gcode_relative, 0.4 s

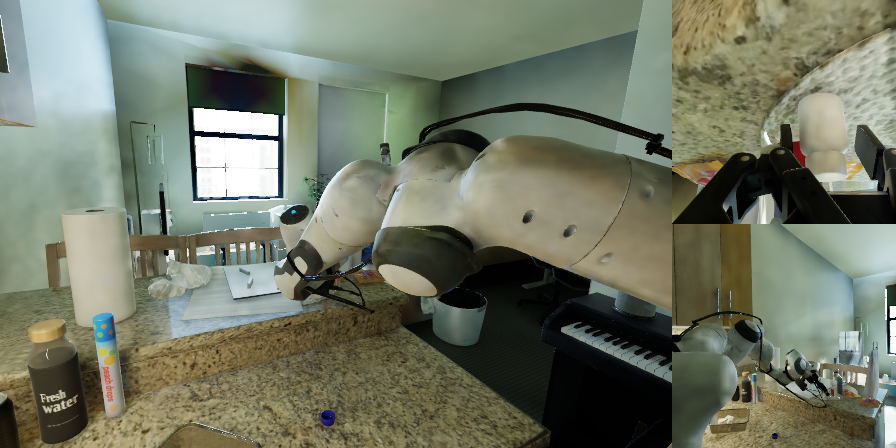R 846 42 153, 48 -42 -77, 65 76 0, 51. Camera -4 465 539, 85 -49 -19, -49 -87 3

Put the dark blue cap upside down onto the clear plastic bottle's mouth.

G91 G1 X-22.2 Y16.1 Z26.3 A1.1 B1.0 C-0.3 S50.4
